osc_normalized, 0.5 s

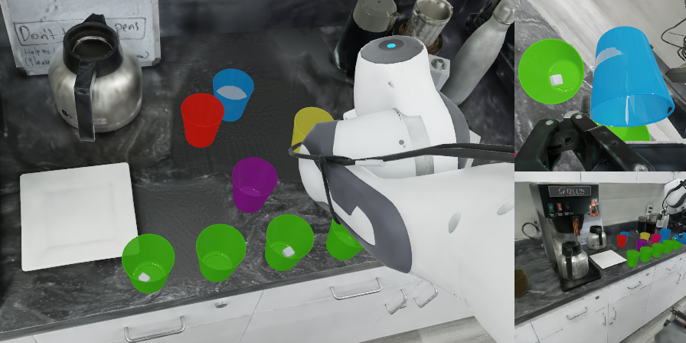R 468 -244 135, -24 -27 -93, -74 67 -1, 74. Camera 178 164 854, 49 -26 -83, -24 -96 15

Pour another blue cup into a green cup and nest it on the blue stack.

[0.049, 0.053, 0.021, -0.409, 0.382, 0.002, 0.22]
